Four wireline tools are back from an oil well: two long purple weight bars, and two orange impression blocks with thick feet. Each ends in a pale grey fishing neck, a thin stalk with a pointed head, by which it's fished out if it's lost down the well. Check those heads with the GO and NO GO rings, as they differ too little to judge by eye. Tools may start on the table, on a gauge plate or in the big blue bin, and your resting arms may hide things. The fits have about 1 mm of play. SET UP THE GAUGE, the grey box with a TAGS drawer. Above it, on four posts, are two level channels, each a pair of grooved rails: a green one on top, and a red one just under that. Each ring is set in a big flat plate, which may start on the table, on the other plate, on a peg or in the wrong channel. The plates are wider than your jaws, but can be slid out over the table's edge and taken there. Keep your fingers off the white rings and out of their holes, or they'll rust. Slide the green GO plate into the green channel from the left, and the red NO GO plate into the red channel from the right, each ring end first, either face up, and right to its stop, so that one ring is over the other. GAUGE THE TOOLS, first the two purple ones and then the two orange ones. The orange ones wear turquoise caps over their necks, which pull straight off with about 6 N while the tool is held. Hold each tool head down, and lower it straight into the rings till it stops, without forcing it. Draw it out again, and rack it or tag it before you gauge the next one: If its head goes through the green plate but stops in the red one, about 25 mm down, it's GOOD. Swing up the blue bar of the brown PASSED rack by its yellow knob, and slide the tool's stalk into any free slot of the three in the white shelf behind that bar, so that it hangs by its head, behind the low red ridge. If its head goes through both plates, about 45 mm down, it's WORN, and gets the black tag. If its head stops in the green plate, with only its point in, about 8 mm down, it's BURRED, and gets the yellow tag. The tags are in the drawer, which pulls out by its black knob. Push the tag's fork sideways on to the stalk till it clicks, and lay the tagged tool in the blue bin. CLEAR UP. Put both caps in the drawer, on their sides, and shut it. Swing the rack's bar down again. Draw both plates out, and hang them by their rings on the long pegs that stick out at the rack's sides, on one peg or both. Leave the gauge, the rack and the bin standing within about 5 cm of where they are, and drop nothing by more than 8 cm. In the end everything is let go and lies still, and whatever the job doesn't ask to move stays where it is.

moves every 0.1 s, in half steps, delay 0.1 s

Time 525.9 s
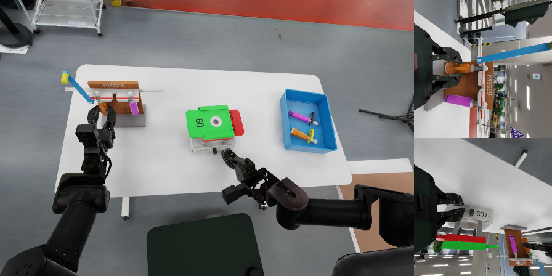C565 R549706327457558569469419549005e644627256 L435685356488518598599500512026e453627223

R508470460502502499525 L500502500500498500517
R512466462505504504518 L503500500500500500514
R516472474509506506507 L498494501500500500506
R517472496513508505500 L502488472
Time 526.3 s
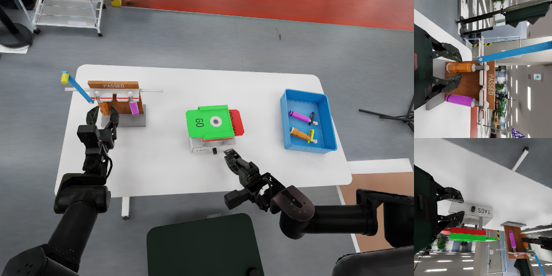C565 R551700323458555573471416546028e646627254 L436686356488519597599500512040e453627222

R513476505513510505500 L503482442
R511480509511508505500 L505490435
R507484507509508506500 L498468452502502499500
R511482509512508506500 L491442470
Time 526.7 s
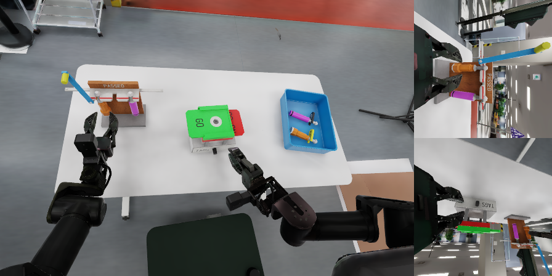C565 R554694324461546580477411540028e647628250 L437683347488519597599499512041e447623214

R510484507513508505500 L483426476504498499500
R510484507513510505500 L485426479504500499500
R507484507515512507500 L488430479503500498500
R506488505511508505500 L487442485504500499500
